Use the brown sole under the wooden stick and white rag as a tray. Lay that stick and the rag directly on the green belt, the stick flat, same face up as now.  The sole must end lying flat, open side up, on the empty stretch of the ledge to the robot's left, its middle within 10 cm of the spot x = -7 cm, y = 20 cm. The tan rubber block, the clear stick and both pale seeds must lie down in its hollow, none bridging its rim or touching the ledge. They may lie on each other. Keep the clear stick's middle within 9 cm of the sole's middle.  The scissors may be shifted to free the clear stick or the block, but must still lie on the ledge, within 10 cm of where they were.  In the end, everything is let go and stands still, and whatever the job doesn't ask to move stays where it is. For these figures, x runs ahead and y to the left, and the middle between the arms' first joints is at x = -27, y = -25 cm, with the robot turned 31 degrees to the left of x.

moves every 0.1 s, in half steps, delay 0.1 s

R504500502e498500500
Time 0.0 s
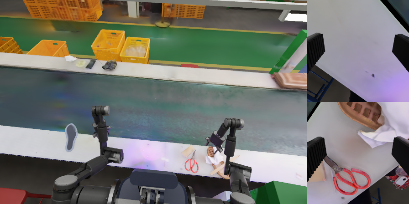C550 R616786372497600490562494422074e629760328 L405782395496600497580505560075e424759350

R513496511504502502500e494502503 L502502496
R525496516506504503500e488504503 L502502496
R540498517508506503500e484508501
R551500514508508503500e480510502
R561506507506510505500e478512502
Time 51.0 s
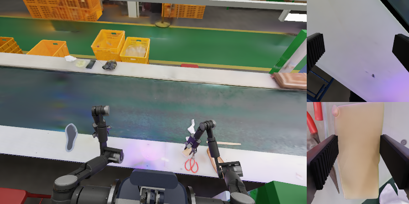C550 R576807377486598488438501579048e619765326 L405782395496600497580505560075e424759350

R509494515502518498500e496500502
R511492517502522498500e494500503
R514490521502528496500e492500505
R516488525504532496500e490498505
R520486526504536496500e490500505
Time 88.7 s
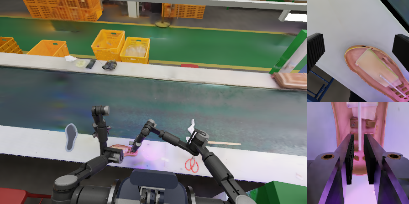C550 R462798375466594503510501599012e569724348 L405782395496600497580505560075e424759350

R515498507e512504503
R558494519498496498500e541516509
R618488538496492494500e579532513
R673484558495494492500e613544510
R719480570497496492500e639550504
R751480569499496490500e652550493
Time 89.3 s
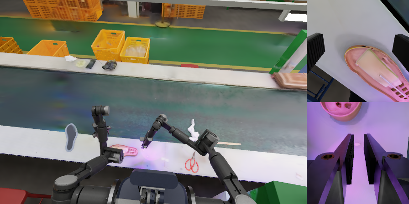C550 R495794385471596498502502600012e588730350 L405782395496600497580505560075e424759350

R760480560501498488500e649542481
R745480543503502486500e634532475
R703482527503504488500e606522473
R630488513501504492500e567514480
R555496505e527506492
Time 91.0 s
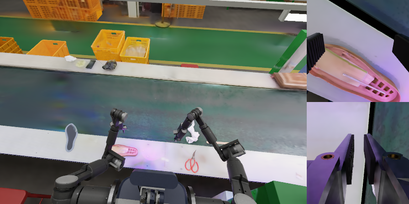C550 R550789394482598500502501600012e619739345 L443790403495600507594503533075e428763346

L679560433496536496500e522518476
L659560414494532497500e522518476
L631554409492528497500e520514478
L596542420492522499500e517510483
L554526447494512499500e509506489
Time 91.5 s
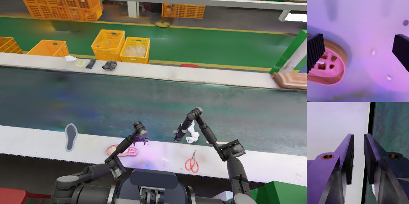C550 R550789394482598500502501600012e619739345 L479802386499600503600501509075e432766341

L520510478e504502496
L504502496
hold
hold
hold
L500502500500500500460
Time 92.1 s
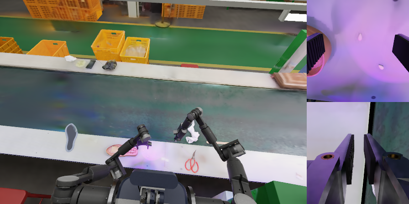C550 R550789394482598500502501600012e619739345 L483805381500600501600500506075e433767340

L502502500500500500460
L502502498500500500460e476490522
L500502498500500500478e466488529
L493502507
L498502502
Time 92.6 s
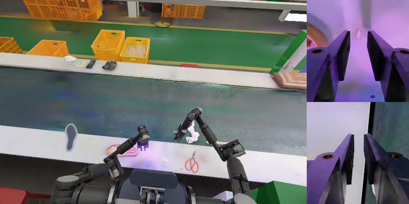C550 R550789394482598500502501600012e619739345 L484806380500600500600500505021e429766343

Le481490518
Le472486526
L494506504
L500510498
L502510496
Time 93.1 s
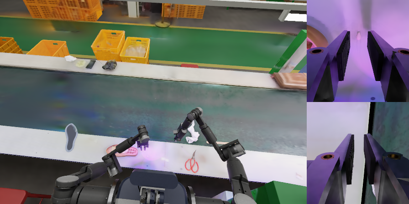C550 R550789394482598500502501600012e619739345 L484806380500600500600500506021e426765345

L504510496e477490518
L504508496e476488522
L496506498
L500506496
L502508496
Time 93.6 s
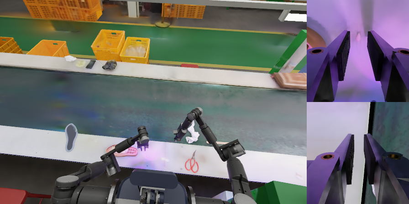C550 R550789394482598500502501600012e619739345 L484808380500600501600500505021e424764347

L502508496
L500506496e483490513
L500506496e483490515
L498506498
L500506496
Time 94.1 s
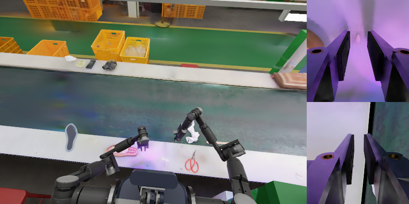C550 R550789394482598500502501600012e619739345 L484809380500600500600500505021e422764347

L501506494
L501508494
L501506494
L500506496
L500506496
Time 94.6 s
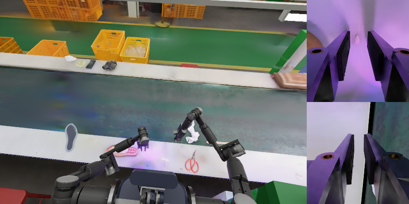C550 R550789394482598500502501600012e619739345 L484810381500600501600500505021e422764348

L500504496
L499504494
L501506494
L502504498
hold
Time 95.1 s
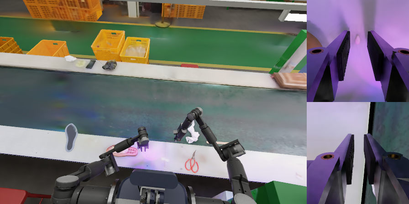C550 R550789394482598500502501600012e619739345 L484811380500600500600500505021e421764348

hold
hold
L500502498500500500495
L500502498500500500495
L500502498500500500495
L500502498500500500494
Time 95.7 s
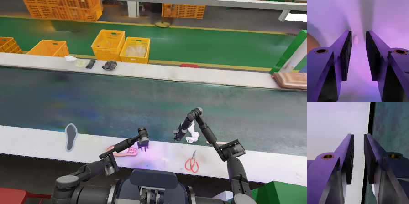C550 R550789394482598500502501600012e619739345 L485811380500600501600500505017e421764348

L500502498498500500495
L500502498498500500494
L500502498500500500495
L500502498500498500495
L498502498500498502495
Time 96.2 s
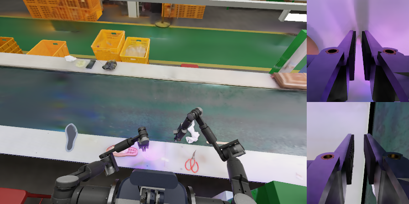C550 R550789394482598500502501600012e619739345 L486810380501600501600499505006e421764348

L498502498500500500495
L498502496498500500495
L498502496498500500495
L500492498500500500507
L498480498
L500474498
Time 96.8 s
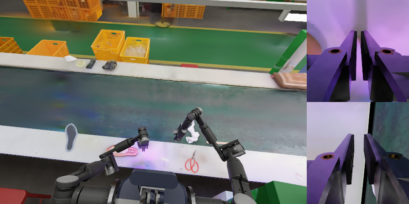C550 R550789394482598500502501600012e619739345 L484810380500600501600500505005e422763348

L502472500
L504472500
L504472500
L502472498e498478520
L502472498e496478522
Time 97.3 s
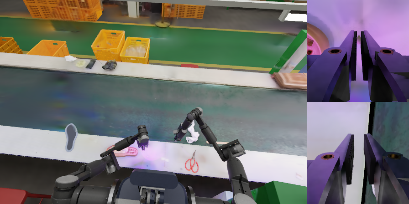C550 R550789394482598500502501600012e619739345 L485803379500600500600500506005e423761350

L498472502
L500472502
L502484500
L502496498
hold
